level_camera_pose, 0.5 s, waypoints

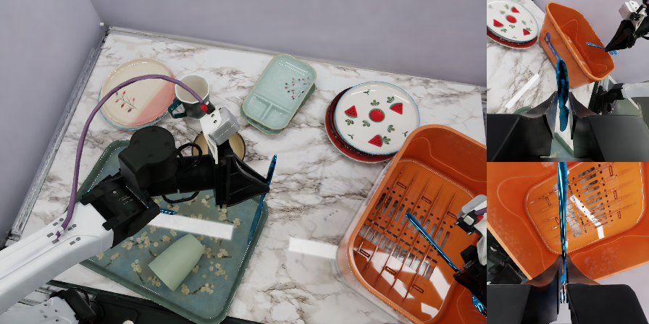R 349 536 14, -21 89 40, 84 -5 54, 6. L 28 513 162, 97 16 18, 24 -55 -80, 17. Camera 751, -1 93 36, 100 1 0
R587634253479589540584495554006 L507628290597516518524445420017

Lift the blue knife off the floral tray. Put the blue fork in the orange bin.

R584632254471586543578496562000 L507623291597511520523447418000
